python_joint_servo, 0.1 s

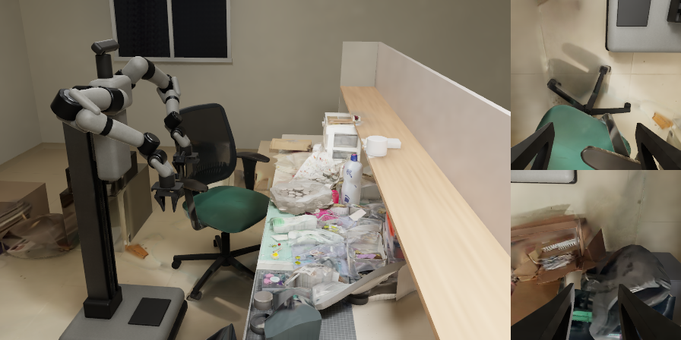R joints -2 102 -21 -143 0 33 -52, 354 -310 156, 0 0 -100, 100 0 0, 35. L joints -40 61 -82 -136 -12 66 -43, 302 140 123, 0 0 -100, -100 0 0, 67. Torso joints 684. Base. Camera 830 -1777 856, -10 93 -34, 99 11 0
right.servo_j([-0.038, 1.788, -0.370, -2.503, -0.005, 0.568, -0.914])
right.gripper.move(0.035)
left.servo_j([-0.698, 1.064, -1.431, -2.376, -0.208, 1.160, -0.744])
left.gripper.move(0.067)
torso.move(0.684)
base.move(0.000, 0.000, 0.000)

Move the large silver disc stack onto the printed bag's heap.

left.gripper.move(0.069)
base.move(0.010, 0.000, 0.000)
